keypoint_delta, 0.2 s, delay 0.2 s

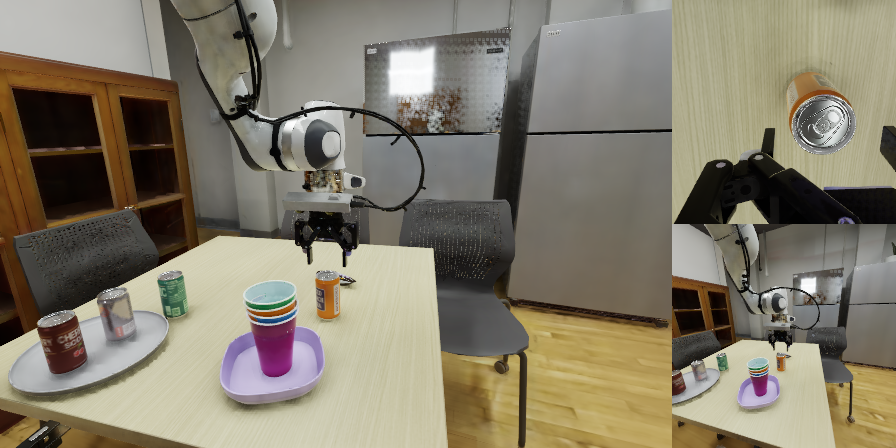R -27 286 701, 0 100 0, -97 0 23, 77. Camera 420, -1 26 96, 100 3 0

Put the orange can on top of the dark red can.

R499516500505501499496501501
